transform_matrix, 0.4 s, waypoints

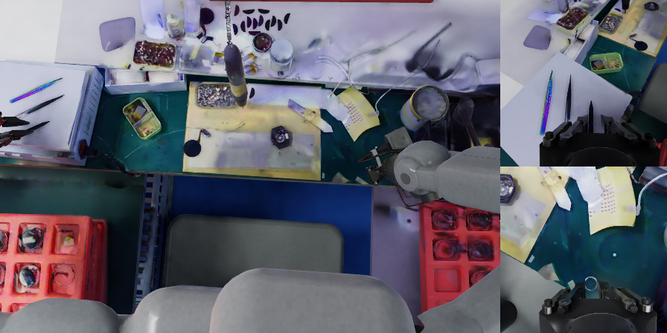R 370 -259 34, 16 11 -98, 50 -87 -2, 20. L 385 502 168, 29 -49 -82, -86 -51 0, 21. Camera 113 11 1328, 19 1 -98, 6 -100 0
right matrix: 0.852 0.500 0.158 0.370 0.487 -0.866 0.113 -0.259 0.193 -0.020 -0.981 0.034; gripper: 0.020
left matrix: 0.423 -0.859 0.288 0.385 -0.707 -0.512 -0.488 0.502 0.566 0.003 -0.824 0.168; gripper: 0.021

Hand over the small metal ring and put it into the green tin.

right matrix: 0.878 0.477 0.044 0.372 0.436 -0.832 0.342 -0.131 0.200 -0.281 -0.939 0.081; gripper: 0.018
left matrix: 0.401 -0.866 0.299 0.362 -0.689 -0.501 -0.523 0.356 0.603 0.004 -0.798 0.184; gripper: 0.036
